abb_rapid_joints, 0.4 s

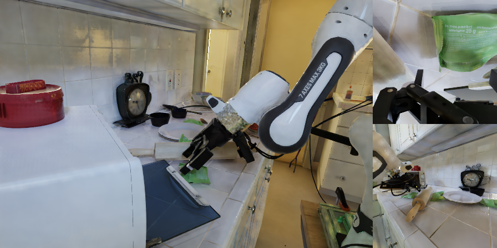R joints 46 -10 -41 -161 4 195 -18, 520 55 35, 63 13 -77, -28 96 -7, 87. Camera 322 640 352, 30 -90 -30, -94 -33 6
MoveAbsJ [45.9,-9.7,-40.8,-161.5,4.1,194.7,-17.7], vmax, fine, tool0;
g_MoveTo 86.6;

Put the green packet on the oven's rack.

MoveAbsJ [53.6,-10.7,-49.8,-164.3,-2.9,198.5,-14.5], vmax, fine, tool0;
g_MoveTo 87.2;
